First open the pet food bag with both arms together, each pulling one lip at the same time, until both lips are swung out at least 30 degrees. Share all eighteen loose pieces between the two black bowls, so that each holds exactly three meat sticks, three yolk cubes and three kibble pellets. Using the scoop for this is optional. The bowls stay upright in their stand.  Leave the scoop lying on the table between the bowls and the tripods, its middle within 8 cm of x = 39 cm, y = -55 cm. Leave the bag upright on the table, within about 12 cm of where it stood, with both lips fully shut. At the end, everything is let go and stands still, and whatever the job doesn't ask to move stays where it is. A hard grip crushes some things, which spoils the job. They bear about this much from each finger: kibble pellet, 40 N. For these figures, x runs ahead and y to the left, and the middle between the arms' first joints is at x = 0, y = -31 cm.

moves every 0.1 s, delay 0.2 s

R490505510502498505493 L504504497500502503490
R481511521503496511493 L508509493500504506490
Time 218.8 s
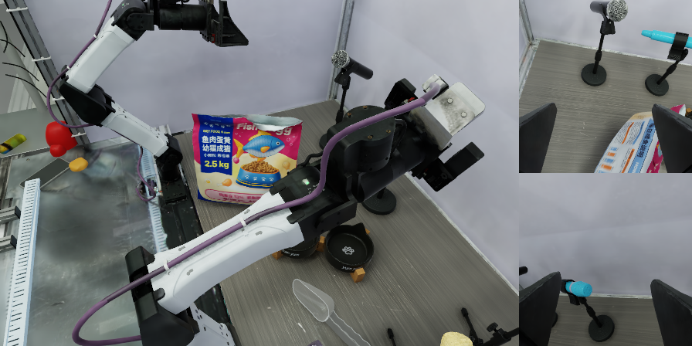C546 R570580350584482552555528421087 L488595463592517535539479410087

R475514527504495514495 L510511491500506508492
R469515530506495516492 L512512488501507509489
R467511526507496516492 L510510489502507509490
R468506523507497515494 L508507488502507508493
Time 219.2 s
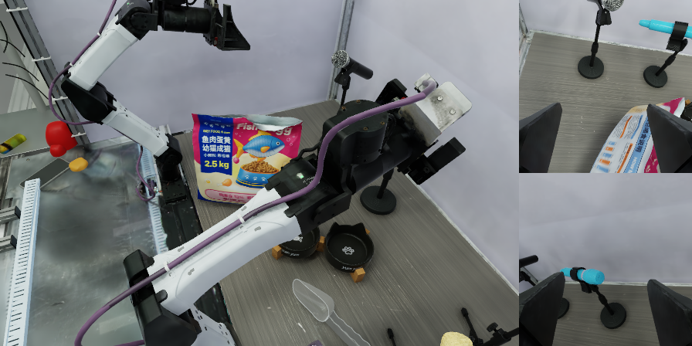C546 R566584357582490556556534424079 L490599462592523532537480409076

R467505523508498516492 L506506489503506507489
R468505523508498517493 L507507489503507508490
R469501522508498515495 L506507489503507508492
R469501522509498516492 L507507490503506508489
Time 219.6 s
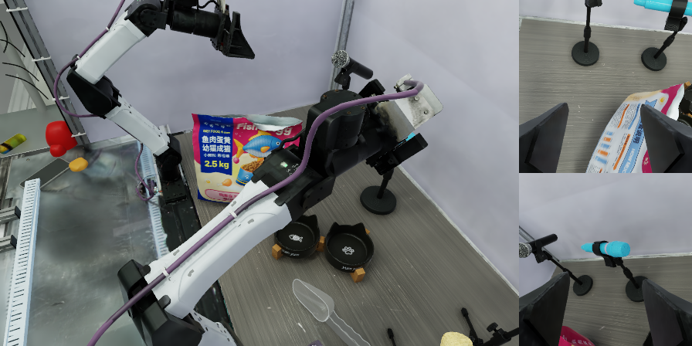C546 R556591367579502561553546429069 L494603458591532525532483407062

R469503523509498517492 L507508488502507508490
R472503522508498516494 L505507488502507507493
R472505522508497517492 L505507488503507508490
R471505522508497518493 L506508487503508508490
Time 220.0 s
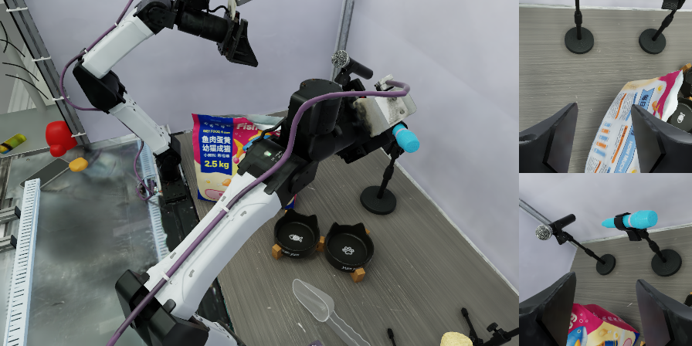C546 R546595375575511565549558434059 L497607455589541519527486405048

R473503519508498516495 L505507487502508508492
R469502520509497517492 L504508487502508508495
R467503520509497518492 L504507486503508508495
R472500517508498516494 L503505486503508506500
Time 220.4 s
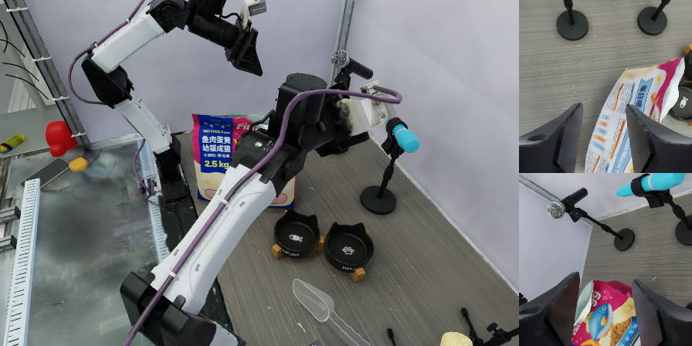C546 R537600382569521570541568439051 L501612452585551514523489403038

R469502517506499514500 L504507487503508507500
R468502517504500513500 L503506488503508507500
R462503518503500512500 L504506487503508507500
R460504516502501511500 L504507486503509507500
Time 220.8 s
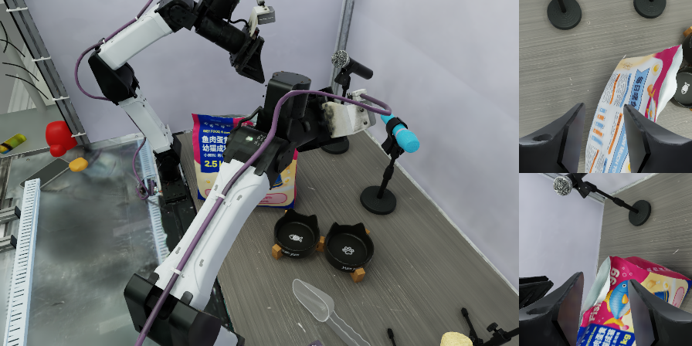C546 R528604388561529573532576443045 L502616449581558510517492402035

R461505513501503511500 L503508486502509507500
R462504511500504511500 L502507486502509507500
R475500506501504508500 L501503488502508504500
R475500504500505508500 L501503487502508505500
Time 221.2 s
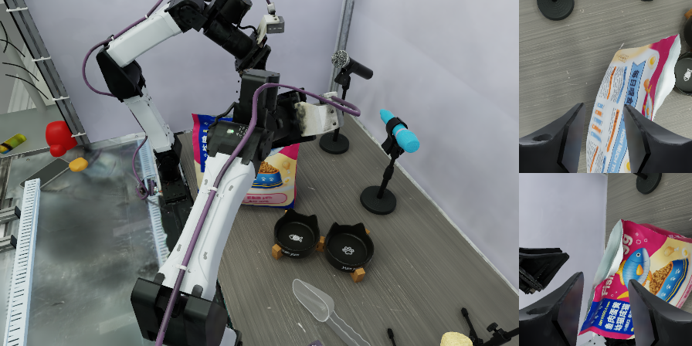C546 R514608394555537575525579444045 L505620446576565506511495401035

R472501501500504508500 L501504487502508505500
R462503503500503510500 L503505485502509506500
R471501502500503508500 L501505488501507505500
R473502502500504508500 L501505487501508505500
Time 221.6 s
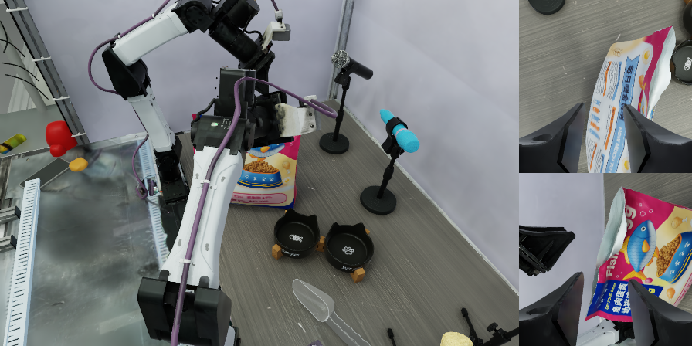C546 R503611396551543575518579442045 L506622443572569502506497400035

R472502503500504509500 L500505487501508505500
R463503506499503510500 L501505484501509506500
R472501504500503508500 L501504487501508505500
R476503510499504508500 L501505487501508506500
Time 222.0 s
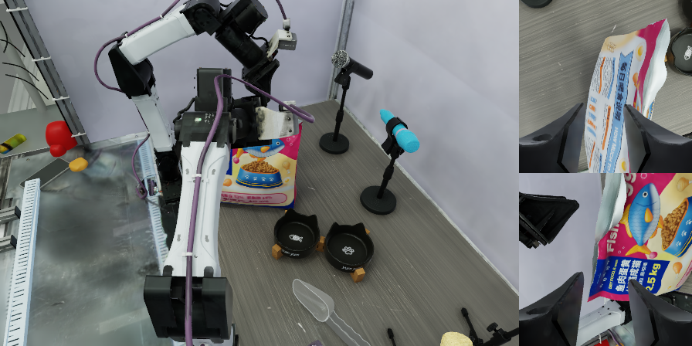C546 R492615398546549574512579440045 L507625440568574499501498400035

R478506514499504509500 L500505486501508506500
R471506522499503510500 L500506484501509507500
R477505517499503508500 L499505486501508505500
R483505521499503506500 L497502491501506503500
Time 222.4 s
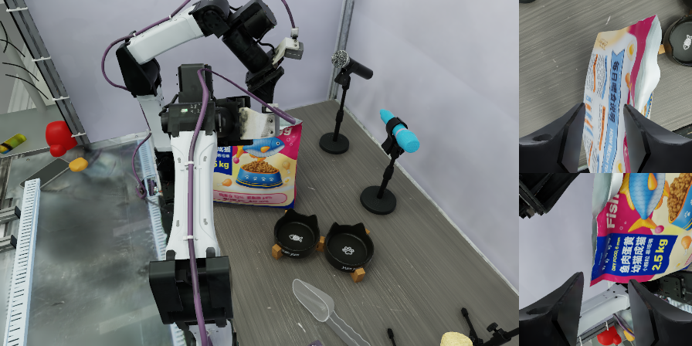C546 R483618402541555573505578438045 L508628437562578496496499400035

R488503526499504505500 L496498495500504501500
R488501533499503505500 L496496496500503500500
R488502528499502504500 L497495496500503500500
R491504523498501503500 L497495496500503500500
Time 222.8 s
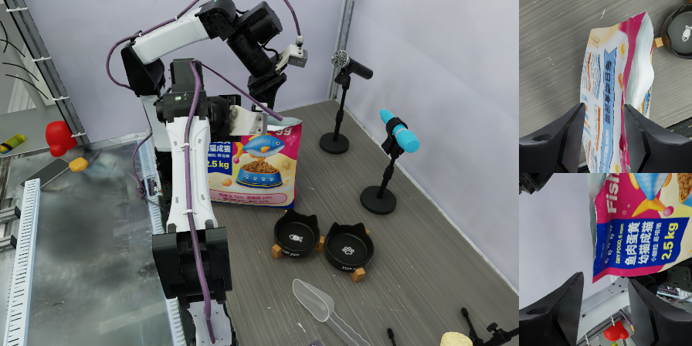C546 R477622410538560571499577436045 L509630435559581495492499400035

R494501517 L498496496500503499500
R495496517501500503500 L499499497
R495497516
R496499513499500503500
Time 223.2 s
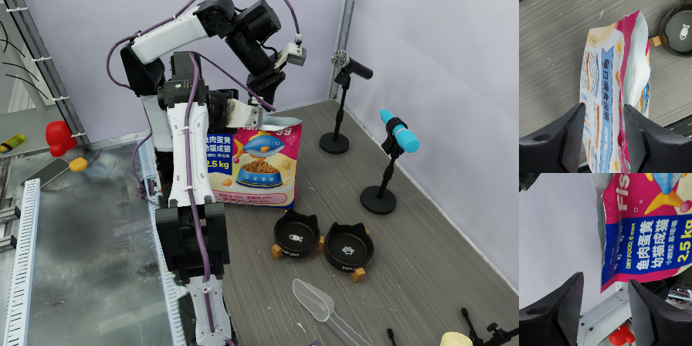C546 R475625419538562569496575434045 L508629435559580494490499400035

R498498511
R499497509
R499498506
R499497506
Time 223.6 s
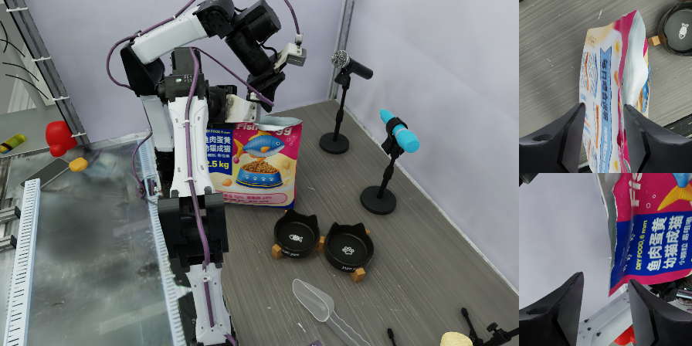C546 R474626424536563568495575434045 L508629434559580493489499401035

R500497507500501502500
R500496506
R501496503
R500497500
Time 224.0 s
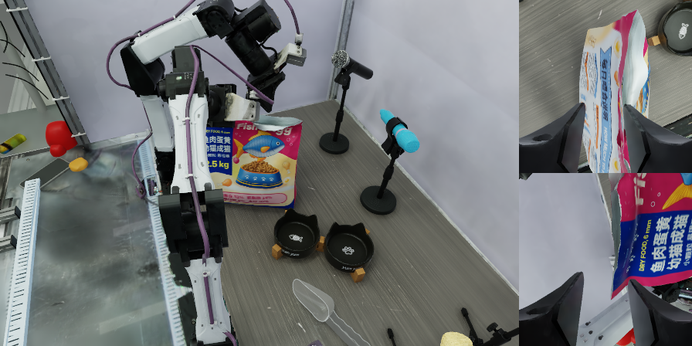C546 R473626427536564568494574433045 L508629434559580493489499401035

R501496498
R501495499
R501495499
R501495499
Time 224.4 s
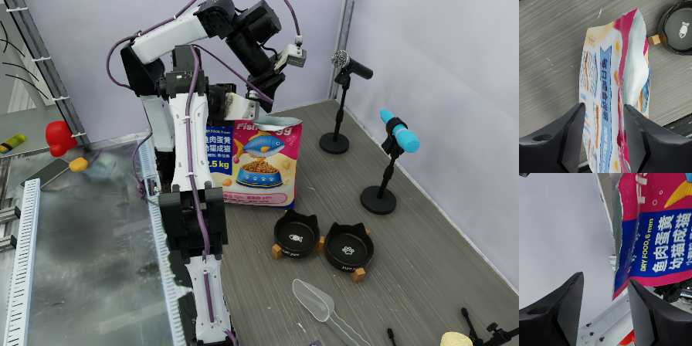C546 R473627427535565568494574433045 L508629434559581493489499401035

R500497499
R500500500
hold
hold
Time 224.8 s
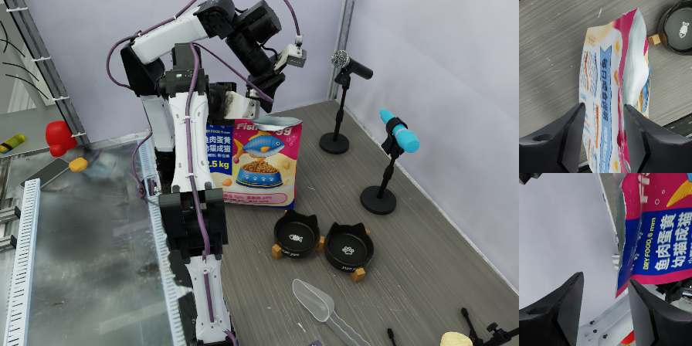C546 R473626427535564568493574433045 L508629434559581493489499401035

hold
R502504499499500500500 L507506493
R505508497497501500500 L514514485500501500500
R505509499497501500500 L514522486
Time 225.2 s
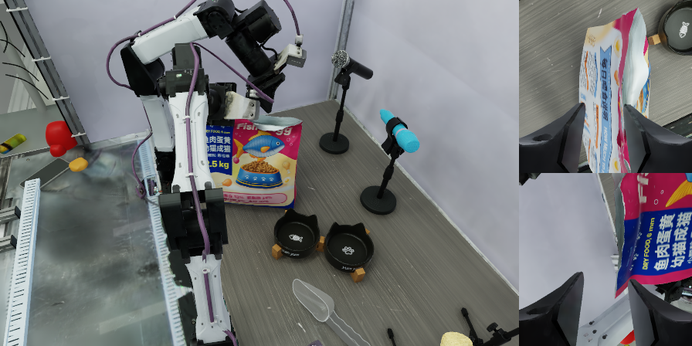C546 R473626427535565568493574433045 L508629434559581493489499401035

R504510500 L514525491
R502510503 L511521499499497499500
R502510506 L509510502499497496500
R502510507 L509497508499497494500
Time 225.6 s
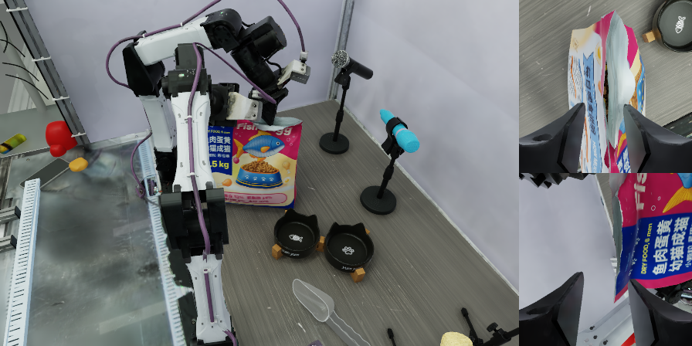C546 R475626427536565567492573433045 L510637430555583491485499401035

R503507508 L509493513499497495500
R502504508 L509493521498497496500
R502502508 L509493527498497497500
R501505506 L508492524496499497495
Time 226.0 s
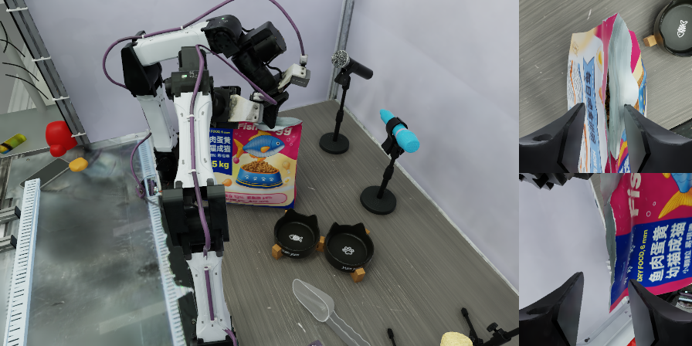C546 R476630429536567565492572431045 L511639430558581491486499401035

R500508505 L507491518494501497495
R500515505 L506491510495502497495
R500520502 L505491505496502497495
R501512500 L505491502498501497495
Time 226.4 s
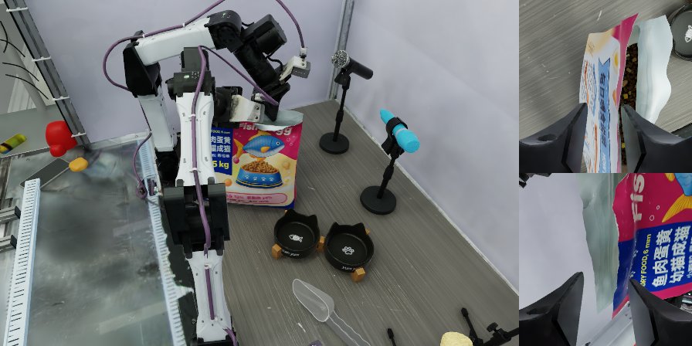C546 R476632430536567564491571431045 L512638437558580489489495401030

R501499499505499500500 L505491502499501497495
R501487498507499500500 L505492503499500497495
R501488498507499499500 L505492504500500497495
R501492498505499499500 L505493504500499498495
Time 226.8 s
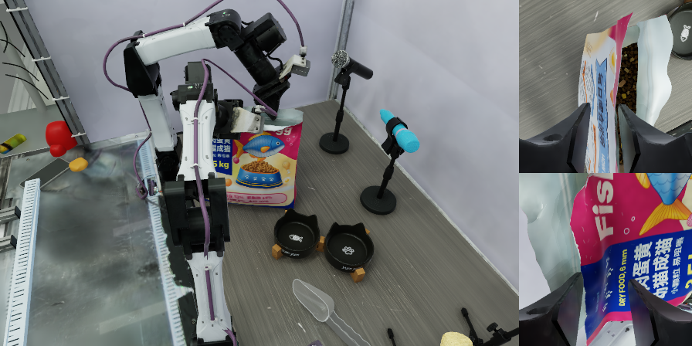C546 R476641431536570562491568428045 L512638437559580487488493401024

R502498499504499499500 L504496503500500499495
R503499500504499499500 L503500502500500500495
R503498498503499499500 L502504501500500502495
R502494498503498499495 L501505501500500502495
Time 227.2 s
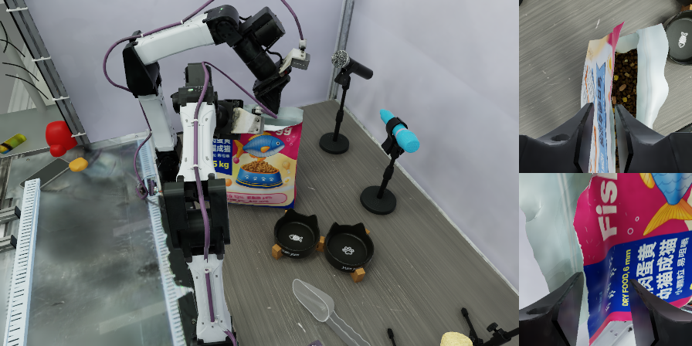C546 R476642432536568563491570429045 L513635438561578486487493401018

R500489498504498499495 L500504501500500502495
R500488497504498499495 L499502501500500501495
R500489496503498499495 L498501501499500500495
R500490496503498499495 L498501500499500500495
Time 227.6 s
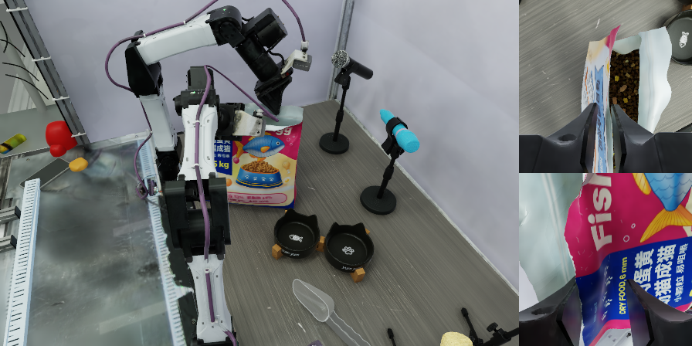C546 R477643432536568563490570430040 L514636438560578486487492401012

R500490495503498499495 L498501500500500500495
R500491496502498499495
R500493497502499499495
R500497500501500499495
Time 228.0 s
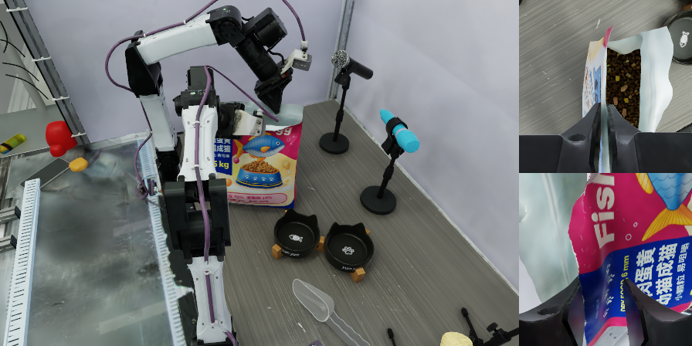C546 R477642432536567565491571431034 L514636439561578486487493401004

R500502501499500499495 L498501499
R500504501499500500495 L499501499499498501508
R501504500499500500495
R500504500499500500495
